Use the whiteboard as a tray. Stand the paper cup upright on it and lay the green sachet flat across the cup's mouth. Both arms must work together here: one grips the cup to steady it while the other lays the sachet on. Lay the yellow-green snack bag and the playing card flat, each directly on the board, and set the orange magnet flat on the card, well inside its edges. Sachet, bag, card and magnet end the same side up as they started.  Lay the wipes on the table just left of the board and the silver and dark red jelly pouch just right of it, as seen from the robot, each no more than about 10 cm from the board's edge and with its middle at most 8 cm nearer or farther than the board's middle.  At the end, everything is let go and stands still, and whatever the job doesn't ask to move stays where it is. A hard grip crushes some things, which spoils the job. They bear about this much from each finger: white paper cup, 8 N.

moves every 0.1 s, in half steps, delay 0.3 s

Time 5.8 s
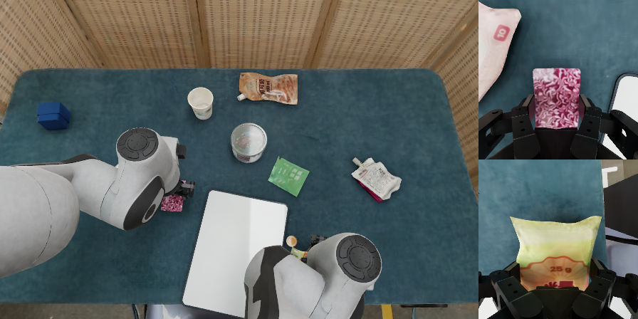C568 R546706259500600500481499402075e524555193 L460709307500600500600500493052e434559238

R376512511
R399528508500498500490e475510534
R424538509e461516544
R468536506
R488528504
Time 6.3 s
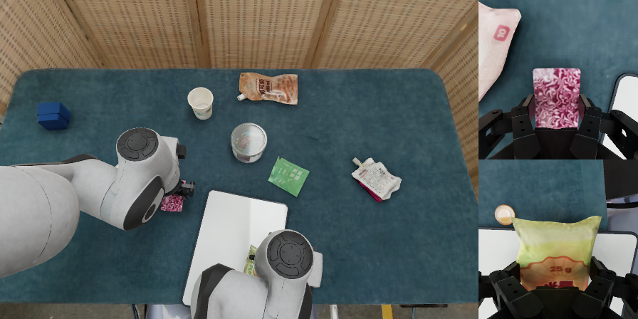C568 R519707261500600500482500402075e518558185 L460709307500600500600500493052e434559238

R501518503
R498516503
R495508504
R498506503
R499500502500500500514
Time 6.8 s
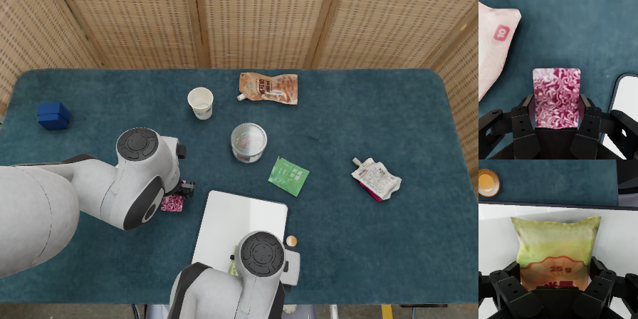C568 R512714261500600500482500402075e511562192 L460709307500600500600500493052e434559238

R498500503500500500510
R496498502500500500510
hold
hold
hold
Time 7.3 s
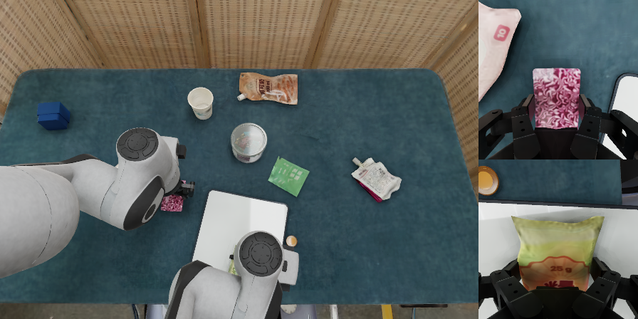C568 R512715262500600500482500402083e509563192 L460709307500600500600500493052e434559238

hold
hold
R500482500
R503464499
R506452501 L510494487
R512456503 L518486474500502500490
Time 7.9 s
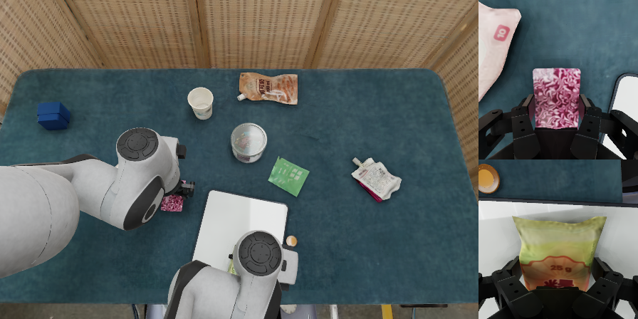C568 R512714262500600500482500402085e510562192 L460709307500600500600500493052e434559237

R553468528500504500500 L548480433500508500490
R586478548500506500500 L568482405500510500490
R615494561499508502460 L586494384500512500490
R609502567498508503460 L585500385500512500490
R573514549499504502463e511498585 L575516401500510500490
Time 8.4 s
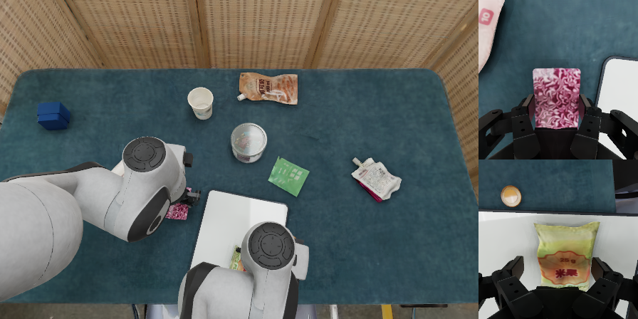C568 R519705266501600501480501402085e518558188 L466706299500600500599500489052e436556232

R527512521500500500472e499504539 L540512450
R491506499501498498481 L507508493
R489500495501498498490 L492502514
R502500501 L500502504
R505500503 L506502499
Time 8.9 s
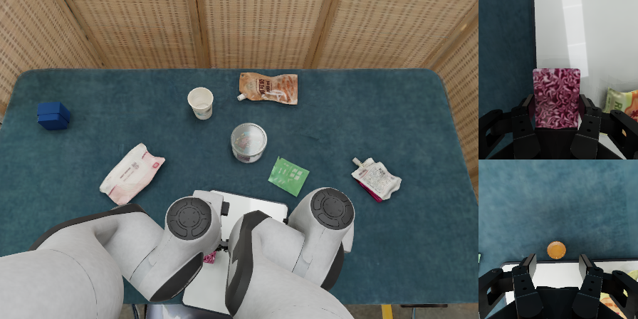C568 R538706277500600499475499403050e521557204 L483707275499600500598501480052e443553222

L503500502
hold
hold
hold
hold
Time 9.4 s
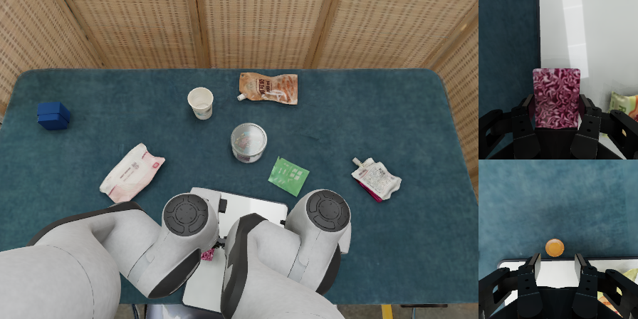C568 R537706277500600500476499403044e521557204 L482707277499600500598501480052e442553223

hold
Re526488511
Re553480521
Re575474530
Re575478527
Re574482524
R494500499e583482525
R495502497
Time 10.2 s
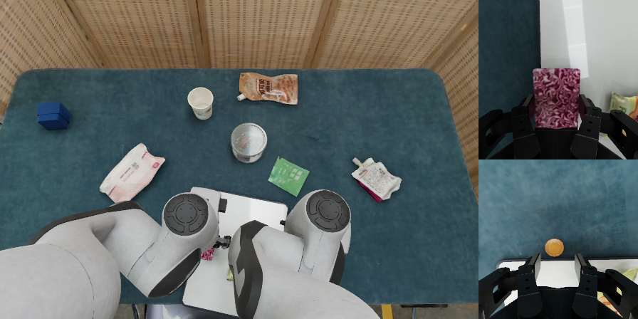C568 R538706277500600499476499403044e529554207 L482707277499600500598501480052e442553223

R498504499
R497502501
R494502499
R497502498
hold
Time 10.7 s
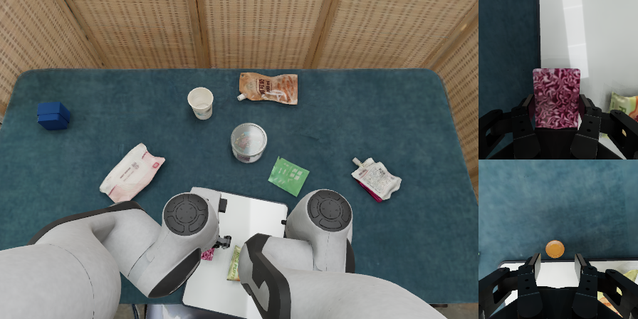C568 R538705277500600500476500403044e539552210 L482707277499600500598501480052e442553223

hold
hold
hold
hold
hold
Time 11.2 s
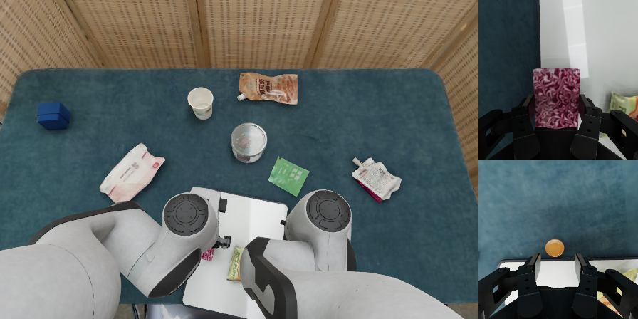C568 R537706277500600500476500403044e541551210 L482707277499600500598501480052e442553223

hold
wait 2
R505496503 L505488491
R510492506502502501500 L511478486
R511502505 L518500474501502498490
R508512502 L520530468
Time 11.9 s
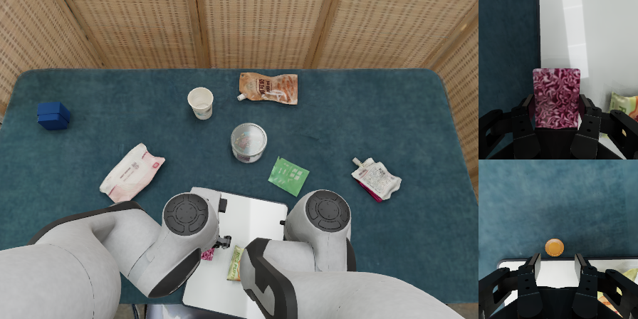C568 R537706277500600500476500403044e541551211 L483707277499600500598500480052e442553223

R503512502 L511548479
R502504504 L502534497
L498516508
L502514501
L503512499
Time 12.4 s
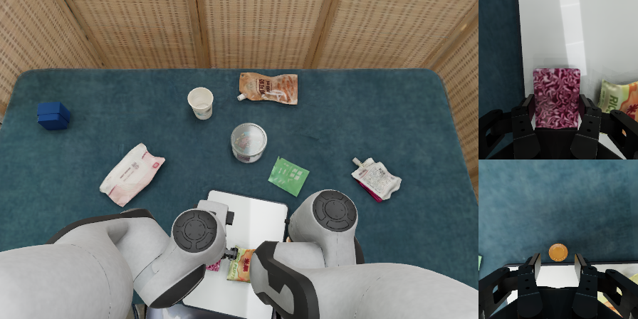C568 R539707278499600500475500403044e546551214 L486712271500600499598500480052e444555226

Re488500497 L501506503
Re486502496 L499498502500502500518
L501498498500502500518
L500498500500500500517
L500498500500500500508
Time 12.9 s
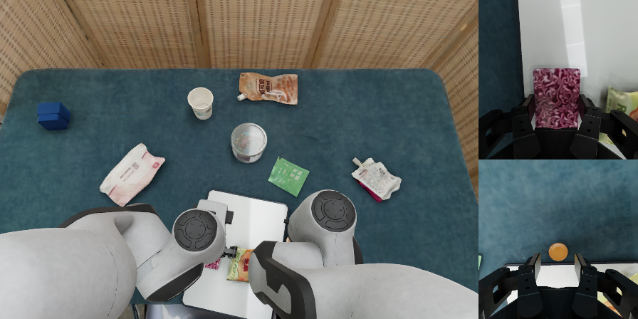C568 R539707278499600501475500403044e545551214 L486714272500600500598500480053e445557230

hold
hold
hold
hold
R498512499 L500484500
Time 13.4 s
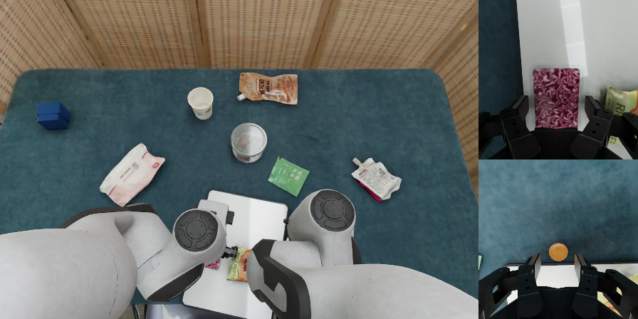C568 R539707278500600500475500403044e544551213 L486714272500600500598500479070e445556230

R498522499 L500468500
R502534501e442520533 L495460511502504497500
R503542499e424528540 L493464519502508492500
R498540496e432528538 L480476556505518477500
R497532498e453522530 L473480586507528466500
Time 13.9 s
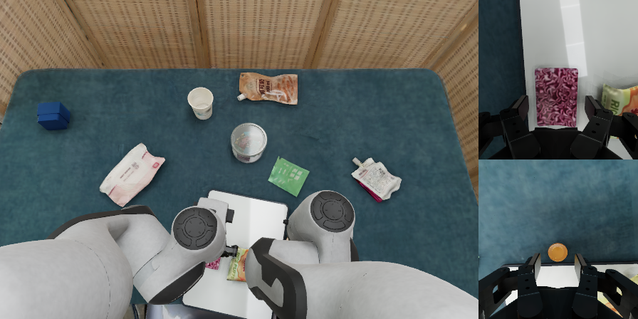C568 R539708278499600500475500403044e542552215 L486710272500600500598500478070e443555226

R498512503 L463486618513538456515
R501502503 L461486640518546448515e414526583
R501502498500500500474 L459486658525550440511e375540600
R501502498500500500474 L463486632524540449500e386536583
R502500501501500498477 L459484651530544443500e351552587
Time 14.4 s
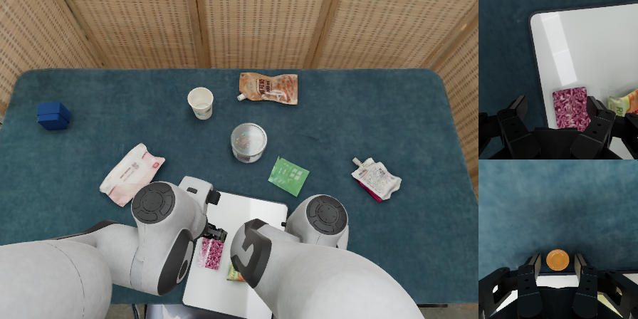C568 R539714278499600500475500403044e532557221 L482705285516599502592485463078e438554225

R502500501501500498486 L457482666538546439500e323574586
R501502498498500499491 L453482675543546435500e304598582
R501494498498500499491 L449486678546544437500e303620572
R500488500500500500491 L449490668546538441500e326634558
R498472499 L459498644540528450500
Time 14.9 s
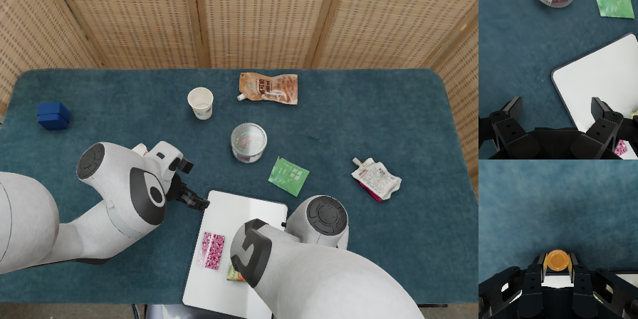C568 R539715278499600501475500403028e532556221 L475703309548588506569467436085e417563240

R499462497 L479504614537526462500
R499466497 L486500618538522465500
R499478497 L469504624539518463500
R500490500e510496487 L468512614538516465500
Re490500494 L478512604537512466500
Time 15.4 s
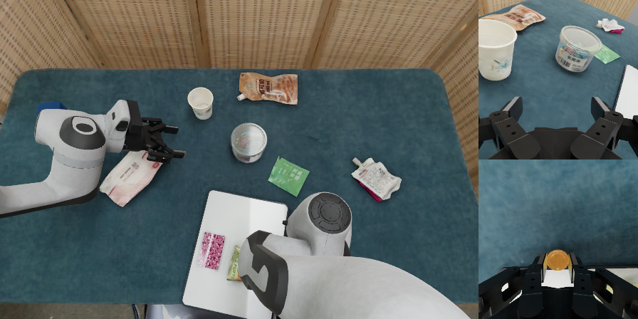C568 R539709278500600501475501403028e539553216 L465700346584552514531475408085e382594252

L498508576525508478500
L505510553513504487500e530556532
L507508519504504498500e522514518
L501506506
L499510494
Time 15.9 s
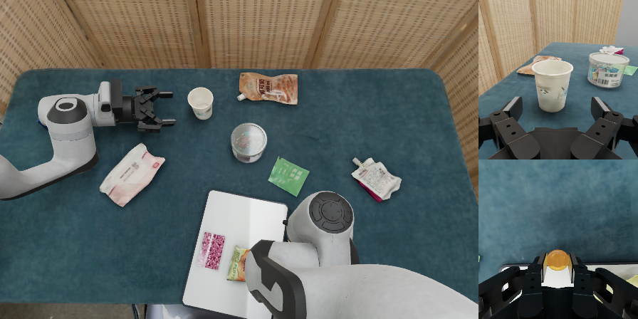C568 R539707277500600501475501403028e543552214 L459701371596521517517498402085e378625260

L500510493
L500508496
L502508497
L501508498
L501504498
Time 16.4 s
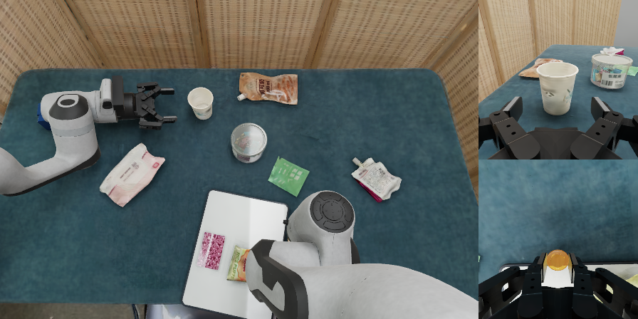C568 R539707278499600501475500403028e544552214 L459701373597520516516500401085e380626262

hold
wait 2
R496486500
R491470499
R449454495e415504405
R410442494e397510378
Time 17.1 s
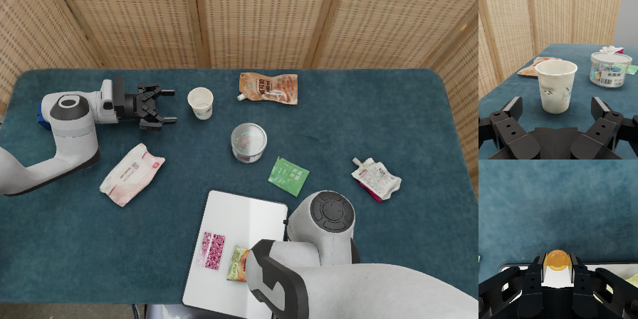C568 R539707277499600500475500403028e542552212 L460702372597521516516499401085e381626262

R364452489e417514395
R355476484
R374508484
R376516492
R379526491
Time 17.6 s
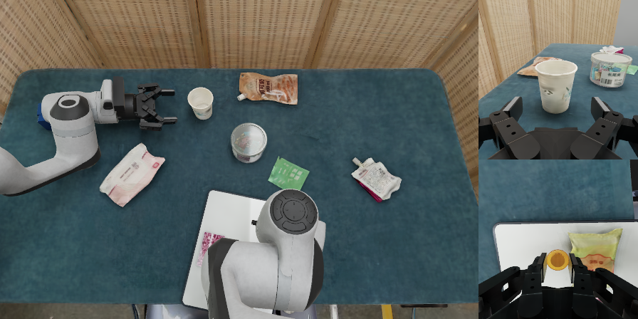C568 R519698275500600501476501403028e528553195 L460702372597521516516499401085e381626262

R390538489
R433542494
R459538498
R489522498
R497506501
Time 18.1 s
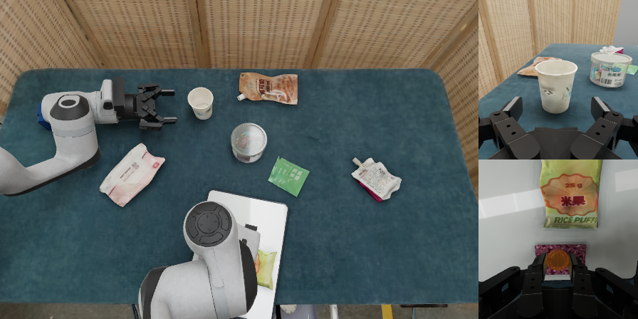C568 R489703272499600500475500403028e521556199 L460702372597521516516499401085e381626262

hold
hold
hold
hold
R501514498
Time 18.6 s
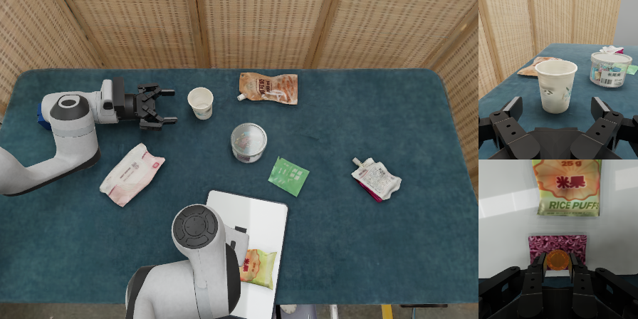C568 R486707272499600500475500403028e514560199 L460702372597521516516499401085e381626262

R500528500
R502532504
R500524504
R496510502
R497504501
R499502502500500500517
R500502500500500500517
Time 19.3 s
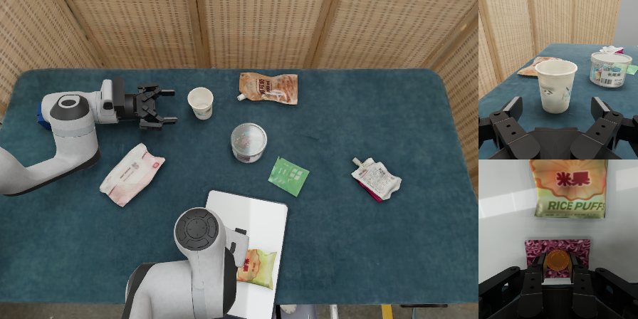C568 R486712272500600500475500403028e509563200 L460702372597521516516499401085e381626262

R500502500500500500516
R500502500500500500508
hold
hold
hold
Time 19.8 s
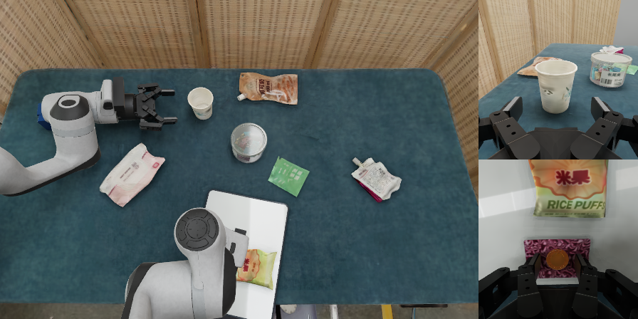C568 R486713271499600500475500403044e509563200 L460702372597521516516499401085e380626262

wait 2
R500484500
R500468500
R513448498498502499500
R529440499498504499500
R573446507498510499500
R604454510498512499500
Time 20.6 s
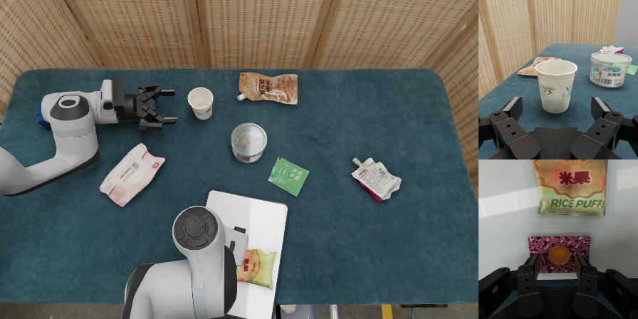C568 R486709272499600501475501403044e513561199 L460702372597521516516499401085e380626262

R623474510498512499540
R619480509500510500540
R589490503500506500537
R552496499499502502529
R512500496497500501521
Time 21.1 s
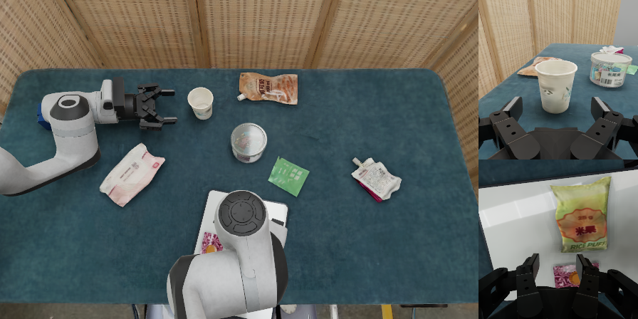C568 R507698276500600501466501406052e529553198 L460702372597521516516499401085e380626262

R505502496498500499512
hold
hold
hold
hold
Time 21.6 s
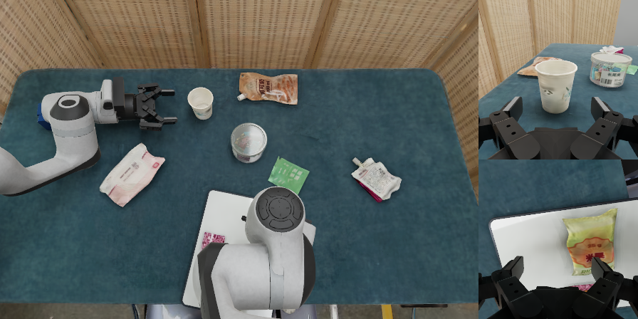C568 R517697276500600501465500406085e530553195 L460702372597521516516499401085e380626262

hold
hold
R496496502499500502500e506498501
R484488514501500506500e515496509
R468476532503500511500e530492521
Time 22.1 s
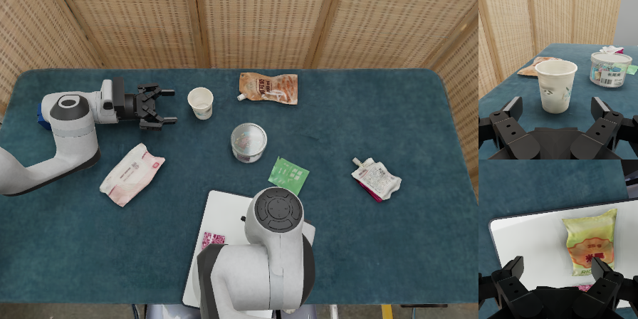C568 R517697276500600500465500406085e531552196 L460702372597521516516499401085e380626262

R459470548502500515500e545490534
R459466559501502517500e552490549
R464466570499504516500e558492559
R475470576499504513500e558498566
R490482581498506511500e554506576
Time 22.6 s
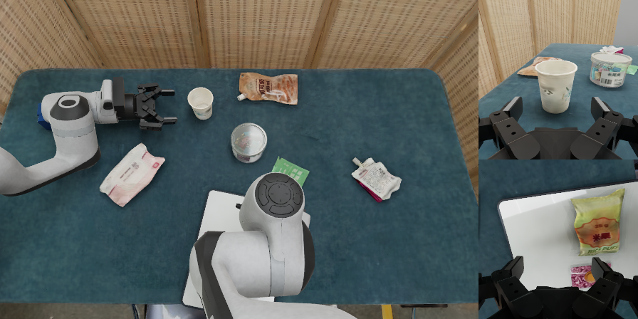C568 R511692284492600502464499407085e536551200 L460702372597521516516499401085e380626262

R510500583498508508500e547514583
R528518585496510502500e538522587
R545534584497510498500e527528587
R558546578496510491500e513532583
R566554569496508488500e503536575
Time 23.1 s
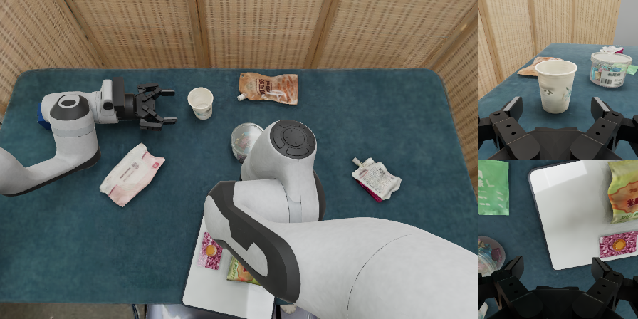C568 R509688304482598502459495409085e549552218 L460702372597521516516499401085e380626262

R573554561496506483500e497536566
R573552549496506483500e492534556
R563544539499504483500e487528544
R546530528499502486500e488522530
R527518517501502491500e492512516
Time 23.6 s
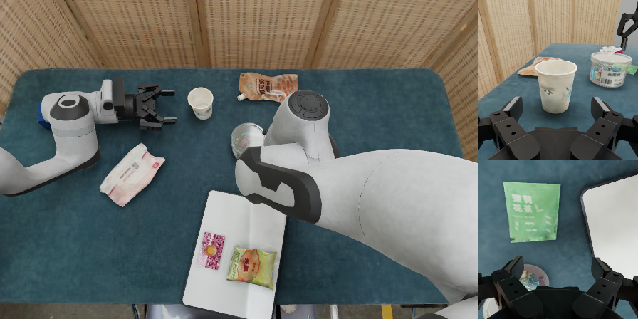C568 R526700322492600500451496413085e552560237 L460702372597521516516499401085e380626262

R510506506e496506507
hold
hold
hold
hold
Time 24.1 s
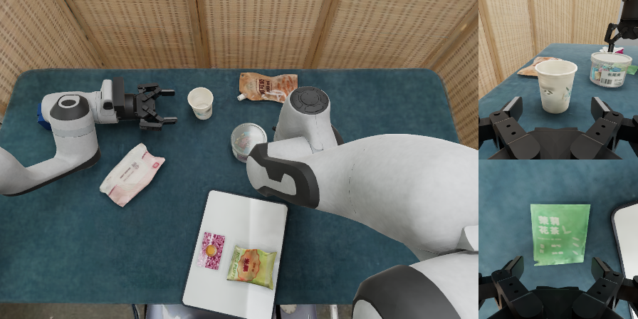C568 R535706327500600500449500414085e551564243 L460702372597521516516499401085e380626262

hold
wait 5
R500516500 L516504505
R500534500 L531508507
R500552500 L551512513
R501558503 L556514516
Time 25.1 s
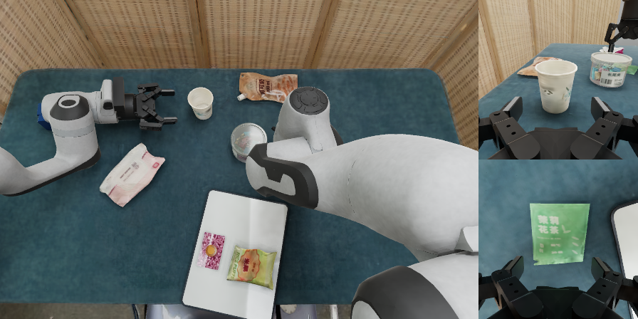C568 R534706327500600500449500414085e550565244 L460702372597521515516499401085e381627263

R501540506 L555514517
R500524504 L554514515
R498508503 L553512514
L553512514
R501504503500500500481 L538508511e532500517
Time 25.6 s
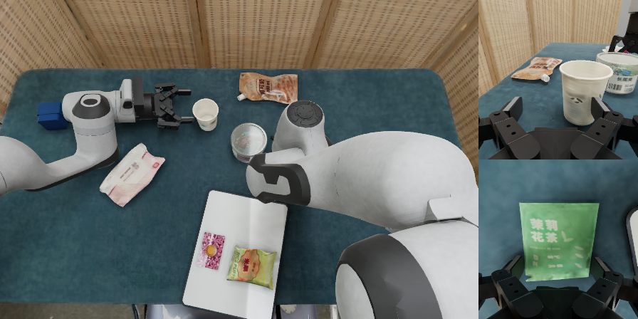C568 R535717327500600500449500414085e550570250 L473704375597521515516499401085e386629267

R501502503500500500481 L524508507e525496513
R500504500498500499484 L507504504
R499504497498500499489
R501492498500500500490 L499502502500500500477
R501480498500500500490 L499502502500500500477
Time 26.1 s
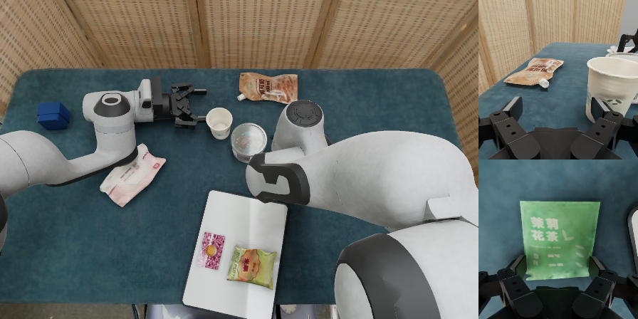C568 R534717327500600500449500414077e550570249 L483707377596521516516499401085e393631270

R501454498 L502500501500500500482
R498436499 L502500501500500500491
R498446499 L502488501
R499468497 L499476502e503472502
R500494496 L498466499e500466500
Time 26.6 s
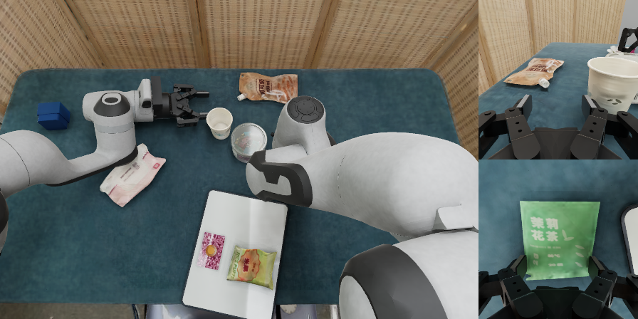C568 R535711327500600501449501414076e550567247 L483707377597521516516499401062e393630270

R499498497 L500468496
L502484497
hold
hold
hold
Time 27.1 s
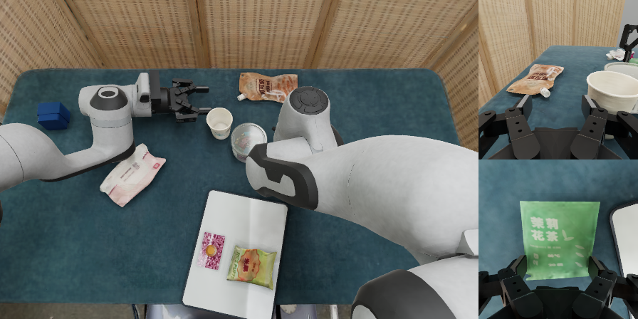C568 R534705327500600500449500414076e550564242 L483700377596521515516499401062e393625270

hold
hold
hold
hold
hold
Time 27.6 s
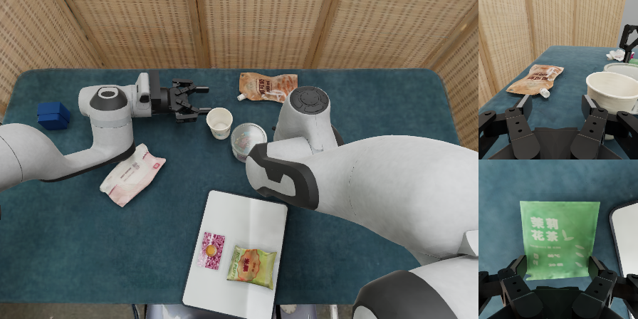C568 R534705327500600500449500414076e550564242 L483700377596521516516499401062e393625270

L483498497
L466494493
L452494475500516500522
L451496461500532500522
L468506452498550499519
L487514452500558500510
L508518465499546502500
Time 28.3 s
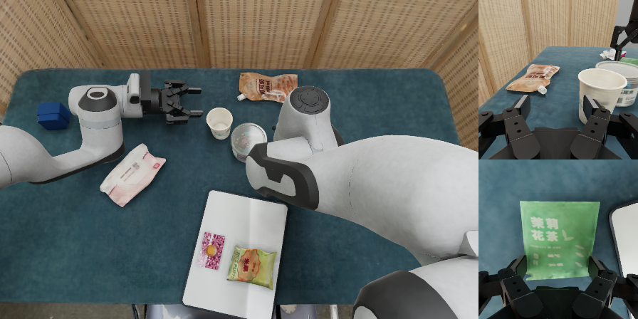C568 R534705327500600500449500414076e550564242 L476699373597521509509500400071e391625269

L511512486499526502500
L504500493500510500500
L495500497
L494500501
hold
